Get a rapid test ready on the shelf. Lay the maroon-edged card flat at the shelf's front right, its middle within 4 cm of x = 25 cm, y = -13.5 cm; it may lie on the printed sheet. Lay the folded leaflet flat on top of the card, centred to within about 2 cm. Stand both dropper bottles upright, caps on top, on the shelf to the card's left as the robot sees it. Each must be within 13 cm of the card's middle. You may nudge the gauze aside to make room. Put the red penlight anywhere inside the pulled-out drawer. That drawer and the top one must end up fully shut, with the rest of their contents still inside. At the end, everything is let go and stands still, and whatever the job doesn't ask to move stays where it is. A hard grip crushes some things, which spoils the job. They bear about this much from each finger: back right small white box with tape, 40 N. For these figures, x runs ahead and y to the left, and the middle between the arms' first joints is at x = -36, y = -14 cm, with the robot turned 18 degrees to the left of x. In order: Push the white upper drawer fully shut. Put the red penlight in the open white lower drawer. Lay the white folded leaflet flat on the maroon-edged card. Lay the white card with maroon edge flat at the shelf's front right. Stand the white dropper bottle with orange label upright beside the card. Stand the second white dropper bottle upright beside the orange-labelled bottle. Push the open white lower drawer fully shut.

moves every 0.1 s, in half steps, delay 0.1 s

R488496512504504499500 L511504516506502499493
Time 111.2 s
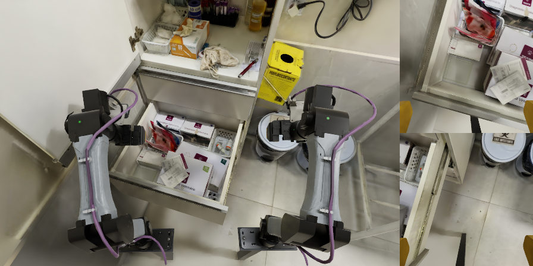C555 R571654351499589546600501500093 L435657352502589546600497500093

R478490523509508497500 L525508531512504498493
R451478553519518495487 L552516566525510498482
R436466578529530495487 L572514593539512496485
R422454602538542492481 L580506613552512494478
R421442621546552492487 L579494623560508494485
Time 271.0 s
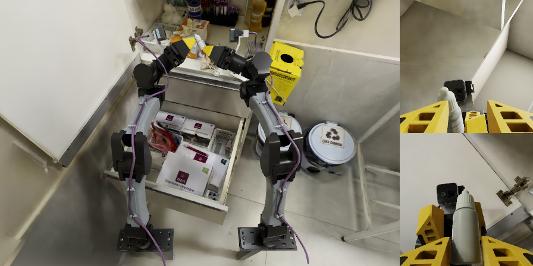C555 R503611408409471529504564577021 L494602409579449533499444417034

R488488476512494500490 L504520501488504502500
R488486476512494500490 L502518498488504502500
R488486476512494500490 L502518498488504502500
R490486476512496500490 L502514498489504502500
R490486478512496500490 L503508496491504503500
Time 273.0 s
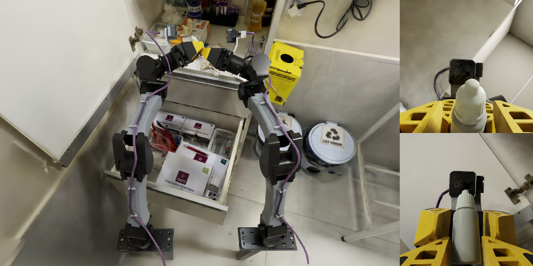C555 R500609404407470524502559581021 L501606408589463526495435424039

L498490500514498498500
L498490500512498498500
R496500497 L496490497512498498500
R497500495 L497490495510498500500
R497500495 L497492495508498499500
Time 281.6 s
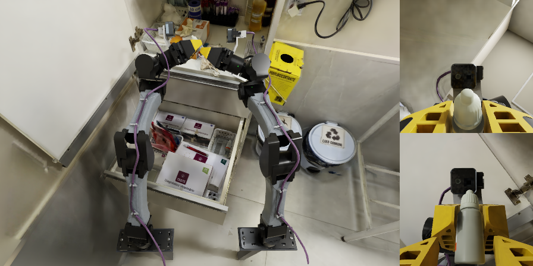C555 R501610404408470524502559581042 L500605410589462524495438421021

R556514481 L480500497
R541516472497500493500 L483500495
R523530473494502489500 L487502496
R499570467488506478494 L503512496505494505490
R489606468483510469494 L516522499507490509490
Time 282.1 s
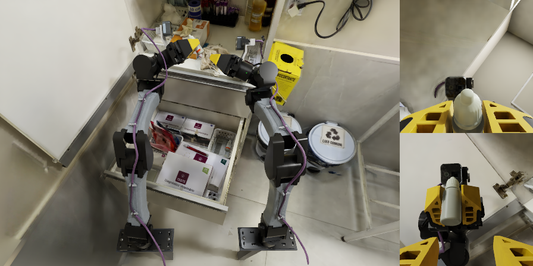C555 R508617404408472529506562578041 L498605410589462525495438421021

R487632471476516461492 L538542504509478520490
R485644479475518457500 L555542501514468527490
R485654483471522453493 L576542495522458538490
R487662484468524450495 L582544494529450547490
R491676480461528443491 L574554506531438558490
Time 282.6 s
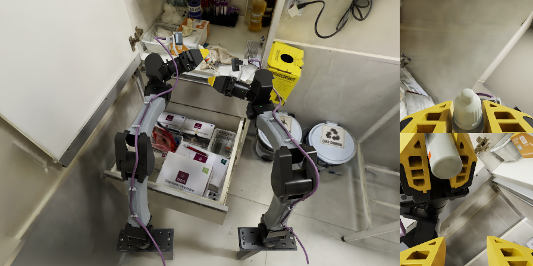C555 R508636399408494540525567569030 L505616414589472535511437423021

R498684477458532438493 L563568521528430564490
R505690472455534432490 L547570532527424569490
R511692469453536427493 L533564534526420573490
R521686469452538425491 L513540533526420575490
R528682466450538425494 L499512530530420574490
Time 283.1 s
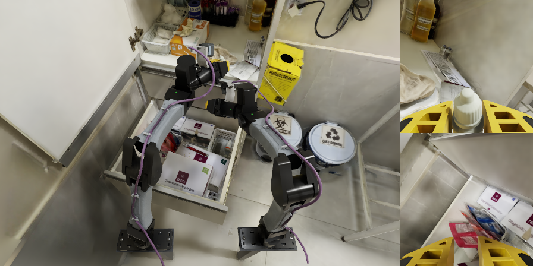C555 R506670396426541554565564541014 L523632418573499568562461432021

R538678468448540422493 L493492541530434562490
R545684473446542422500 L496504558522446552490
R551682476444542422495 L504536572510466538490
R557666477446544422500 L512560573499480528490
R565648474448546424500 L515564555492492521490
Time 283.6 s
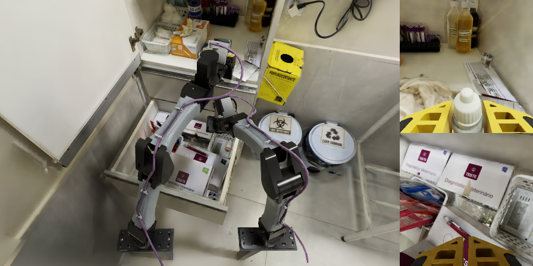C555 R509697392462578549592537512000 L525628424546504588588491454021

R572640472450548425500 L518548539493498515490
R585642464448548424500 L513532520494502511490
R596642457446548422500 L509524510494504509490
R599636456451542431500 L507524505497504508490
R596626457457536440500 L508524503499504508490
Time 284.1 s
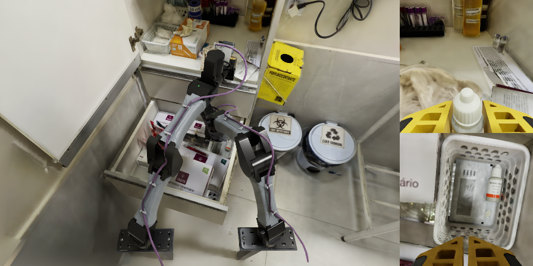C555 R519726392516595526598489481000 L527638432541515590591495459021

R575596462469526458500 L510524504499504506490
R553568474480518472500 L509526506499504506490
R539540482487512482500 L509528506499504506490
R533528487490510486500 L509526506499504506490
R527522484490508488500 L509526506499504506490
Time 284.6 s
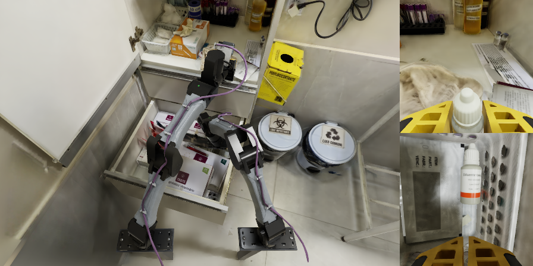C555 R526741390534593513592470475000 L527639432541516590591496459021

R526524480488508490500 L509524506501506506490
R524522480488508490500 L509524506501506504490
R524522480488508490500 L512522504501506504490
R524522478488508490500 L512508502504506503490
R526522476488508490500 L508504501
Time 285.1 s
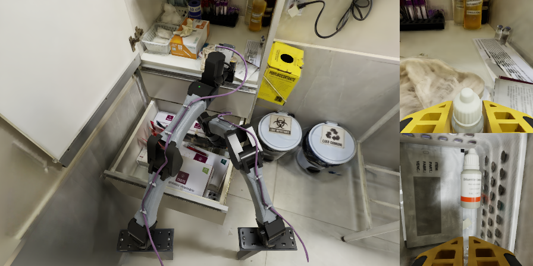C555 R526741391535593514592469474000 L527642433541517590591497459021

R524520476487508492500 L506504501
R518510479489504494500 L508504501
R510502488494502497500 L508504499
R503498494 L506504499
L506504499
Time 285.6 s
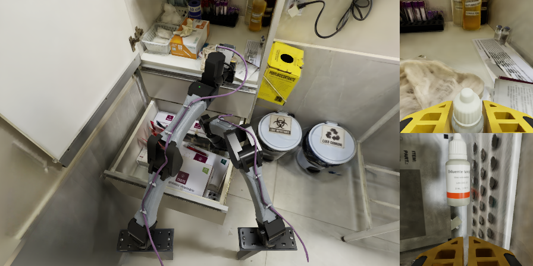C555 R529744389539592508589464473000 L527642433541516590591499459021

L504504501
L502504500
hold
hold
hold
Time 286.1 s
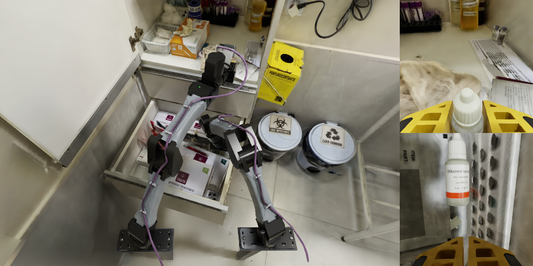C555 R530744389539592508589464473000 L528642433542516589590498457021

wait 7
R498496502
R498496502
R498496502
R497496504
R497494504
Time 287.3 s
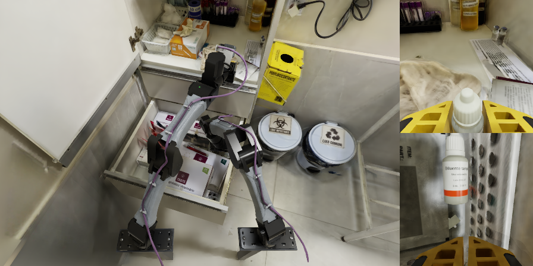C555 R530745388540592507589464473000 L528642433542516589590498457020

R495494503
R497494504 L500502500498500500517
R497496504 L500500500498500500517
R495496503 L500500500498500500514
R497494504 L498492498
R497494504 L494474487
R497496504 L491468480
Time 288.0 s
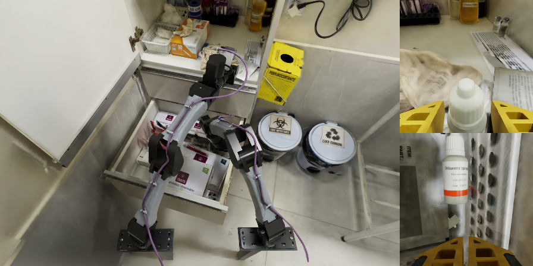C555 R530745388540592507589464473000 L529646434542519589590498457036

R497496504 L482466462
R497496504 L472464447
R497496504 L460458426502498500500
R497496504 L453448415
L431470403489496504490
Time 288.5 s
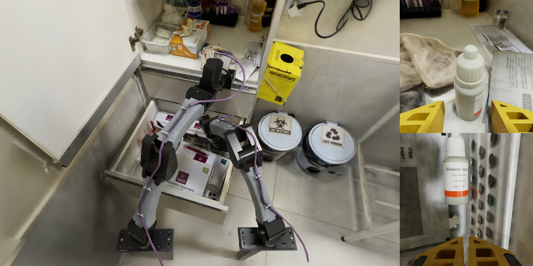C555 R530745388539592507589464473000 L525647427542522588591497458036

L410490396474492508490
L393512391464490510487
L381526389456488511491
L373540389451488512488
L375552388449488512492
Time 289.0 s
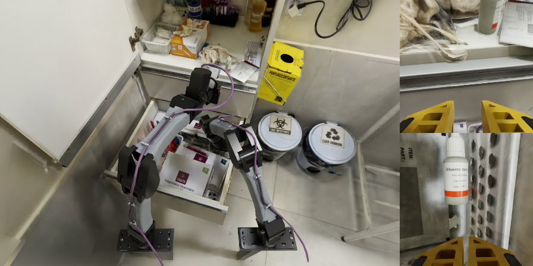C555 R530745388539592507589464473000 L509655409536545582592497462017

L380564380447490513492
L383568377445490513495
L385566375445492513491
L385564375447492513494
L386566371445492515500
